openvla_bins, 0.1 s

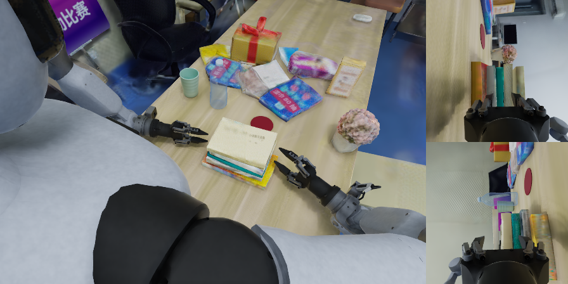R 206 45 745, -67 -59 46, 0 61 79, 72. L -29 -16 827, 98 18 -8, 4 -60 -80, 38. Camera 719, 0 -61 -79

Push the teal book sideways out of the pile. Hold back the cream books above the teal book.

126 127 128 128 128 128 202 130 130 128 128 128 128 107
